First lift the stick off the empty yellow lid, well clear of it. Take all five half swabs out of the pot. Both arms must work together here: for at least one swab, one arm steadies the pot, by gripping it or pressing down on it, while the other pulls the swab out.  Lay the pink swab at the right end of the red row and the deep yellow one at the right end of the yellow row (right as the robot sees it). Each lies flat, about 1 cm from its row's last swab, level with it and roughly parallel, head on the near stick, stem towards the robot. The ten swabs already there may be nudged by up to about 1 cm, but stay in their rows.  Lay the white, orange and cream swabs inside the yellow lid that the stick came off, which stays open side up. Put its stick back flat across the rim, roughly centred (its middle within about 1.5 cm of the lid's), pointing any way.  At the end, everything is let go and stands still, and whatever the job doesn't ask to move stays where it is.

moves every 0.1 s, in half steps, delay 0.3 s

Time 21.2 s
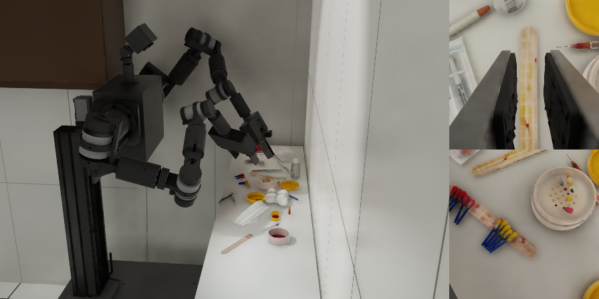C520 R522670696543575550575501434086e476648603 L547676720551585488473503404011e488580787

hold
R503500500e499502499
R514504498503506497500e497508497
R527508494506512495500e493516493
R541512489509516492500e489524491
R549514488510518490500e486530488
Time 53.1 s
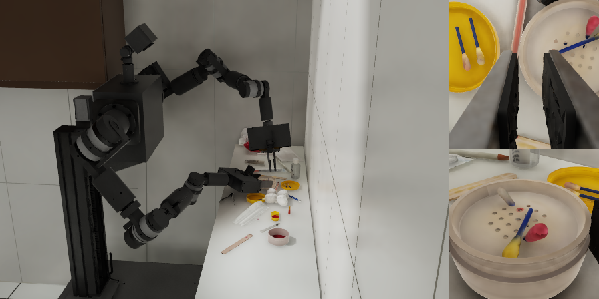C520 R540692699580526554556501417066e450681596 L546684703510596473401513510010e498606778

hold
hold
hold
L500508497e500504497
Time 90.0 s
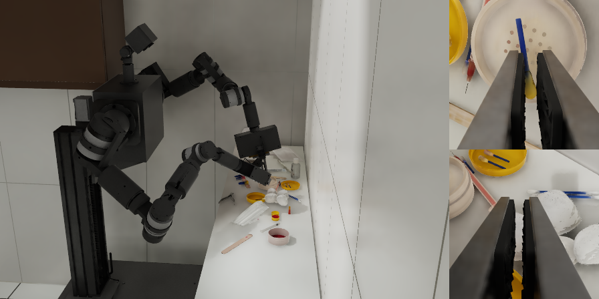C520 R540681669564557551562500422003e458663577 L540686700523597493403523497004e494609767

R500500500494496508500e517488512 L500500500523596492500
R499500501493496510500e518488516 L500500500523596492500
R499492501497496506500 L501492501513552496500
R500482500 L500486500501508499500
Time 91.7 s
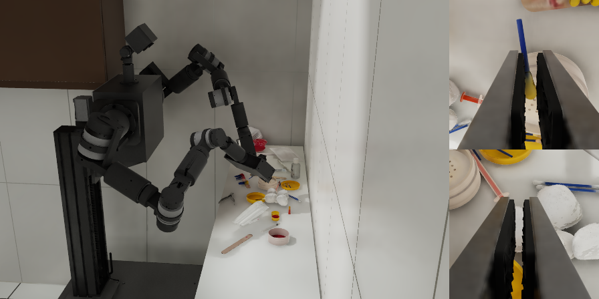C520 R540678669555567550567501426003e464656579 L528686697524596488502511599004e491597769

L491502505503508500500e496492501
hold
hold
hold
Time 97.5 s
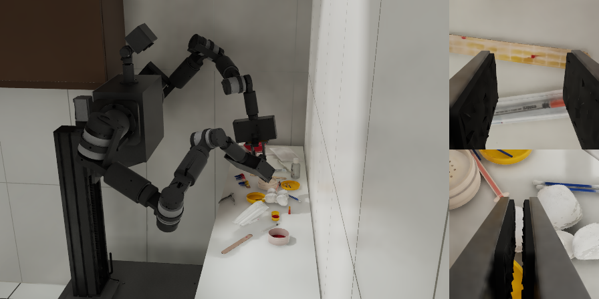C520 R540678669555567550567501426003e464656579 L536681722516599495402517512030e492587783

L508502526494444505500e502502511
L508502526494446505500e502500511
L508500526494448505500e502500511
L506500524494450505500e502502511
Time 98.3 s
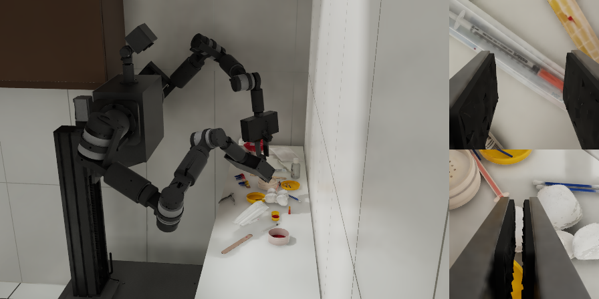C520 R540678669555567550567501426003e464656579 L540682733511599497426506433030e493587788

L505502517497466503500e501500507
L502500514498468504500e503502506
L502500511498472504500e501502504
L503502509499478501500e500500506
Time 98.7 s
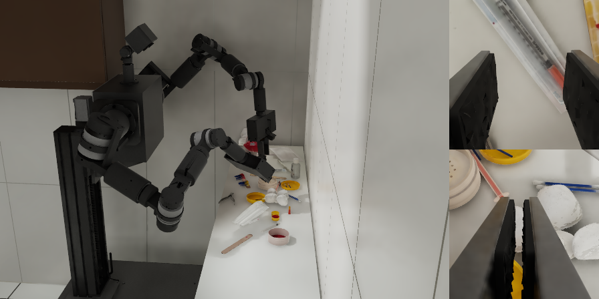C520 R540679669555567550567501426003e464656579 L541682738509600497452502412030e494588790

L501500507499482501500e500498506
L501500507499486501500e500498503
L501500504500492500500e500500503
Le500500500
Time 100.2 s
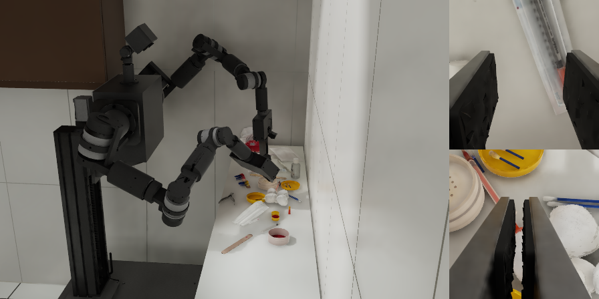C520 R545682678553569550567503426003e469654588 L541682741506600498472500404030e494588792

R522510567496498498500e516478570
R513506540e508486541
R505502514e502494517
hold
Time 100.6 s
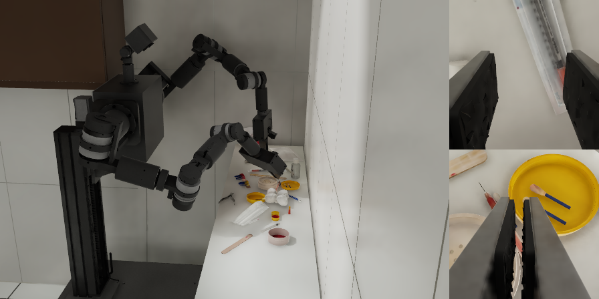C520 R552686696551572548568502426003e476649605 L542682741506600498472500404030e494588792

hold
hold
hold
R503504506499500501520
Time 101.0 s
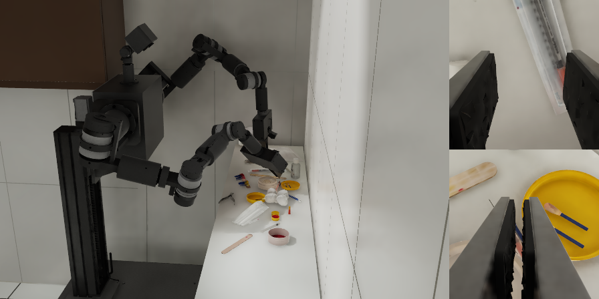C520 R553687700551572548568501427003e477647610 L542682741506600498472500404030e494588792

R507508510499500501520
R507506513500500500505
R505504512
R505504509e495512515
R505506509e495512515
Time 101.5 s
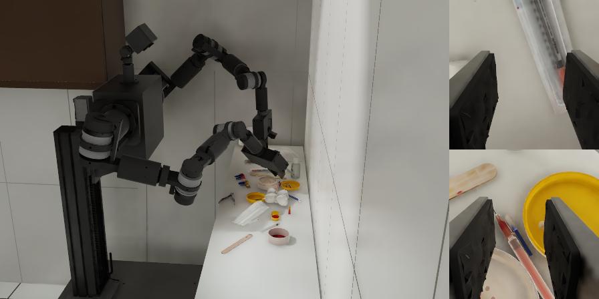C520 R554688701550572547568501426022e477647611 L542682741506600498472500404030e494588792

R504506507
R504504507
R503502506
R503502506
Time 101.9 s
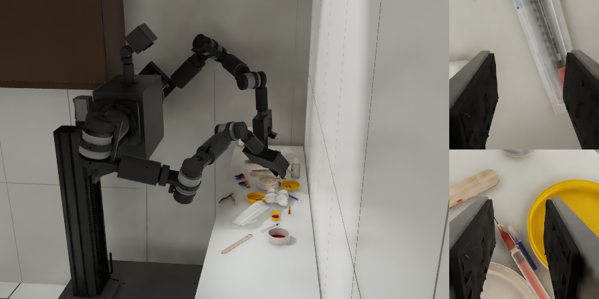C520 R555689703550572547568500427022e476648614 L542682741506600498472500404030e494588792

R504504504
R501504504
R501502504
R503502503
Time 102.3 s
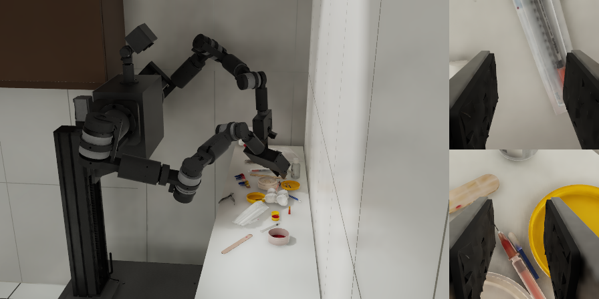C520 R556689704551572547568501426022e476648616 L542682741506600498472500404030e494588792

R503502503
R503502503
R501502504
R501502504
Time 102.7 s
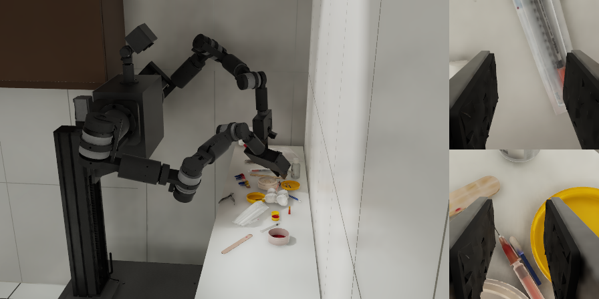C520 R556690705551572547568501426022e476648617 L542682741506600498472500404030e494588792

R503502503
R503502503
R501502504
R503502506
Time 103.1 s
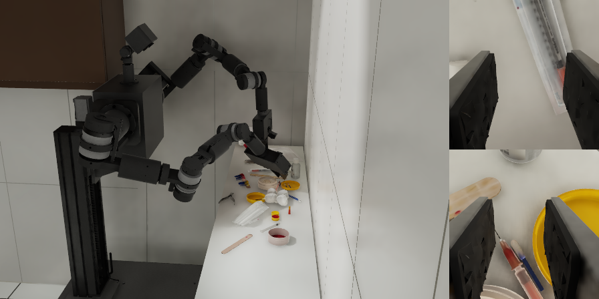C520 R557690706550572547568501426022e476648618 L542682741506600498472500404030e494588792

R503502503
hold
hold
hold
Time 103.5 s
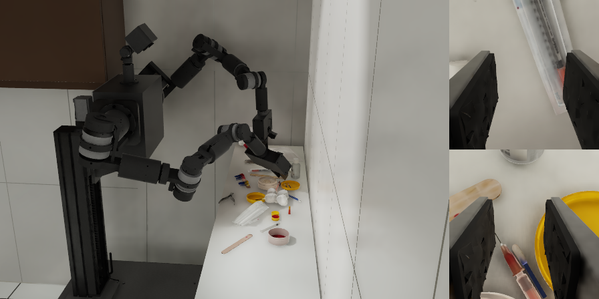C520 R557691707550572547568501426022e476648619 L542682741506600498472500404030e494588792

hold
R497502503499502501488
R497504503499504501488
R497504503499504501495
R496504501497502503500
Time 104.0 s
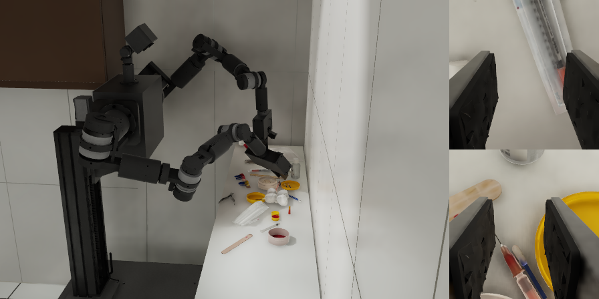C520 R557691707550572547568501426019e476648619 L542682741506600498472500404030e494588792

R496504501497502503500
R496504501
R499502501499504501500
R499502501
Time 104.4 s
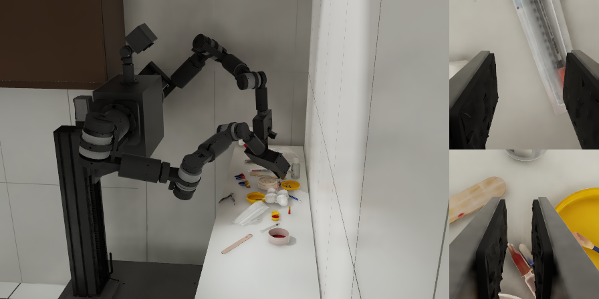C520 R556692708550574545566501425011e476647621 L542682741506600498472500404030e494588792

R499504501
R499506499
R499504499499502501500
R499504501
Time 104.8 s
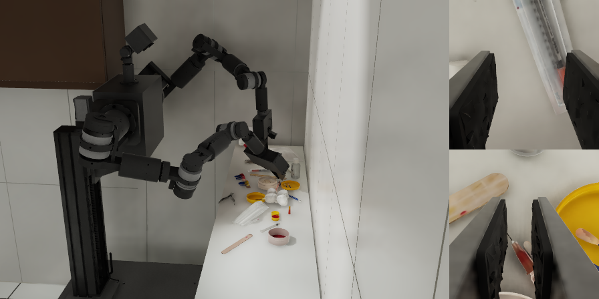C520 R556692708551575543565500424011e476647622 L542682741506600498472500404030e494588792

R499504501
R500504500
hold
hold
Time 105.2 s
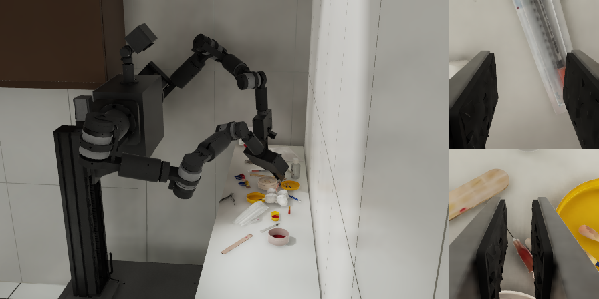C520 R556693708550575543564500423011e476647622 L542682741506600498472500404030e494588792

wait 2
R500502500
R499504501
R497504503
R499504501
R500504500
R500504500
R500506500
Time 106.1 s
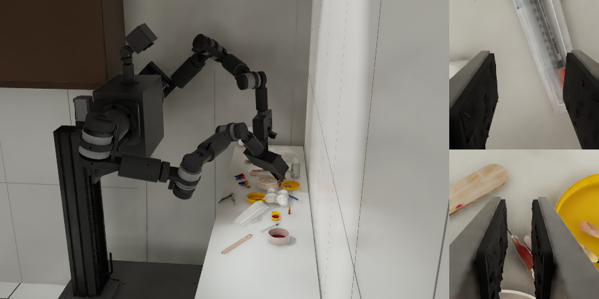C520 R556694708551575542564500423011e476648623 L542682741506600498472500404030e494588792

R500506500
R499504501
R500504500
R500506500
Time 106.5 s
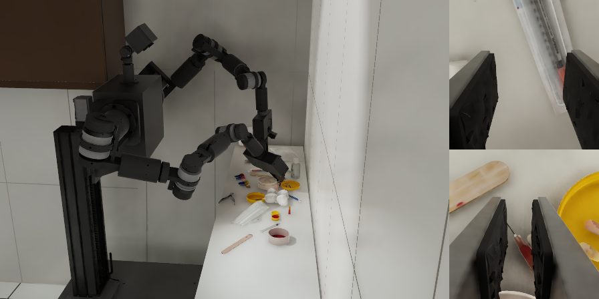C520 R555695708551575542564500423011e476648623 L542682741506600498472500404030e494588792

R500500500
R500500500
hold
hold
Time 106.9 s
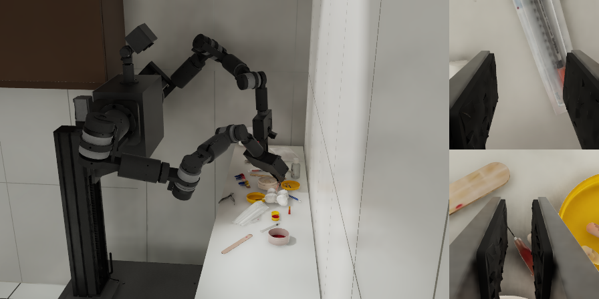C520 R556695708551575543564500423011e475648623 L542682741506600498472500404030e494588792

R501502501
R501502504
R500502506
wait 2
R500502503
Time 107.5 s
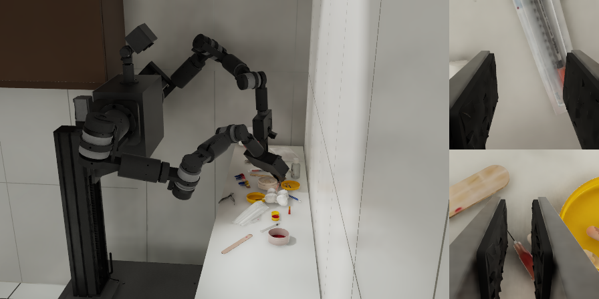C520 R556695709551575543564500423010e475648623 L542682741506600498472500404030e494588792

R501502504
R501502504
R498502504
R498502504
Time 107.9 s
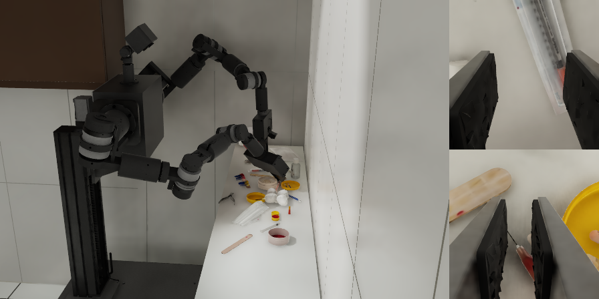C520 R556695710551575543564500423010e475648624 L542682741506600498472500404030e494588792

R501500504
R501502504
hold
hold
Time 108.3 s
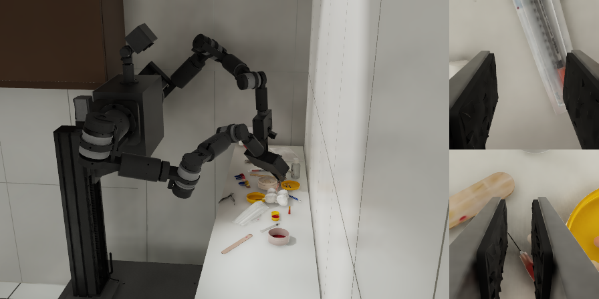C520 R557695710551575543564500423010e475648625 L542682741506600498472500404030e494588792

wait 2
R500500506501502499500
R501500510504504496500
R505502509504510496500
R508502509504514496500
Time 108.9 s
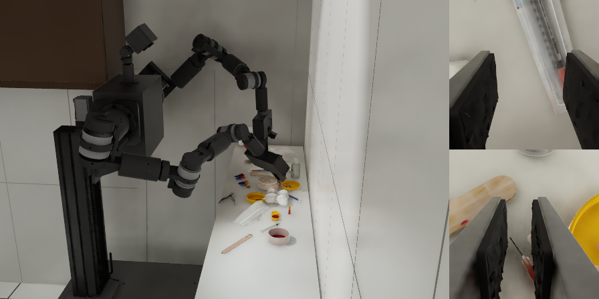C520 R557695711552574543564500423010e475648626 L542682741506600498472500404030e494588792

R510500507503520494500
R510502505503524494500
R506502503502516496500
R504500502502516496500
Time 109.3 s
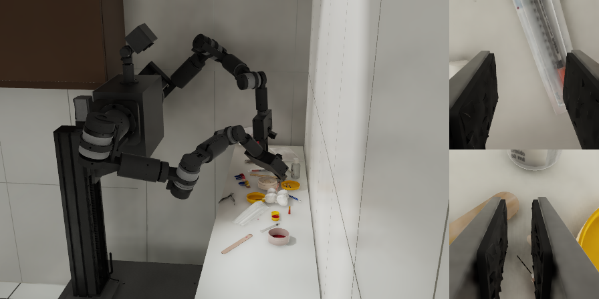C520 R558695713558571540556501417010e474649628 L542682741506600498472500404030e494588792

R508500500502520496500
R507502502502518496500
R503502503500510497500e489508521
R499496501e495504510
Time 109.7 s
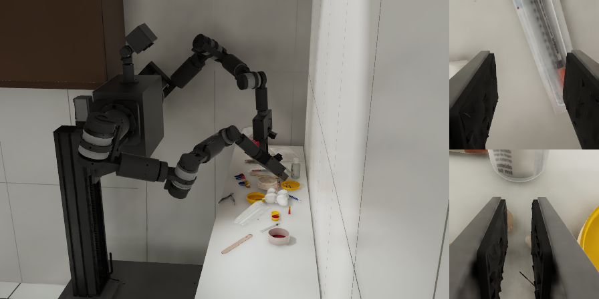C520 R560695713566568532543501410010e473651632 L542682741506600498472500404030e494588792

R499492501
R501492499500484500500
R501492499501470499500
R503496494503470500500
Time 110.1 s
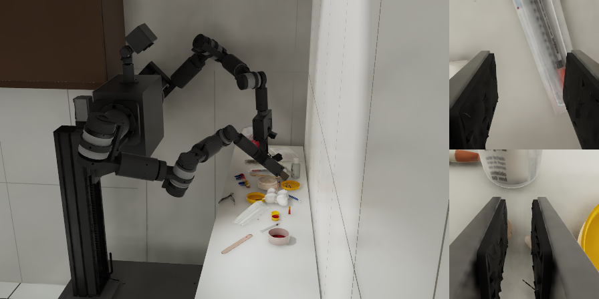C520 R561695714569567528537500407010e471651635 L542682741506600498472500404030e494588792

R504500493501474499500
R502500496501480499500
R502500496501480499500
R503500497501476499500
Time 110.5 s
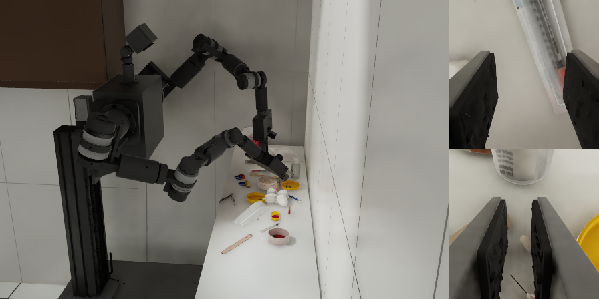C520 R561695713561567542557500418010e473652627 L542682741506600498472500404030e494588792

R503500497503478500500
R501498499501490501500
hold
hold
